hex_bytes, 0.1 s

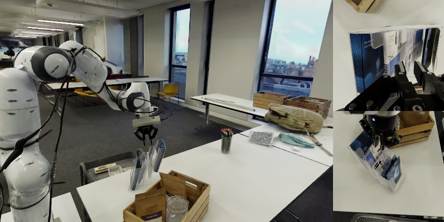R -89 463 1006, 14 99 3, -98 14 -16, 21. Camera 715, 1 26 96, 100 -3 0

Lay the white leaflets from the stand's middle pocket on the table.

7FE811882800800800BEE
